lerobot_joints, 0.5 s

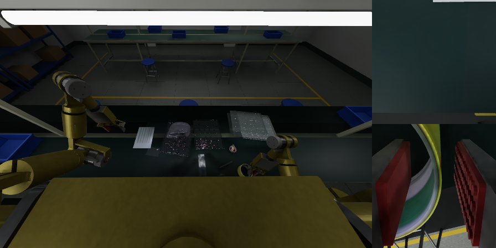R joints -102 89 -92 123 9 -124 -152, 189 -462 40, -24 10 -96, -38 -93 0, 24. L joints -121 -83 109 -117 -25 143 -32, 406 435 267, 0 2 -100, -2 -100 -2, 83. Torso joints 348. Base. Camera 63 1 836, 56 -1 -83, -1 -100 0
{"right_j1.pos": -102.2, "right_j2.pos": 88.8, "right_j3.pos": -91.9, "right_j4.pos": 122.9, "right_j5.pos": 8.6, "right_j6.pos": -124.3, "right_j7.pos": -151.8, "right_grip.pos": 28, "left_j1.pos": -121.3, "left_j2.pos": -83.1, "left_j3.pos": 109.1, "left_j4.pos": -117.2, "left_j5.pos": -24.7, "left_j6.pos": 143.3, "left_j7.pos": -32.4, "left_grip.pos": 100, "t1.pos": 348.0, "forward.pos": 0.0, "left.pos": 0.0, "turn_left.pos": 0.0}

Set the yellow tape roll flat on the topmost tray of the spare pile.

{"right_j1.pos": -102.2, "right_j2.pos": 88.8, "right_j3.pos": -91.9, "right_j4.pos": 122.9, "right_j5.pos": 8.6, "right_j6.pos": -124.3, "right_j7.pos": -151.8, "right_grip.pos": 6, "left_j1.pos": -121.3, "left_j2.pos": -83.1, "left_j3.pos": 109.1, "left_j4.pos": -117.2, "left_j5.pos": -24.7, "left_j6.pos": 143.3, "left_j7.pos": -32.4, "left_grip.pos": 100, "t1.pos": 348.0, "forward.pos": 0.0, "left.pos": 0.0, "turn_left.pos": 0.0}
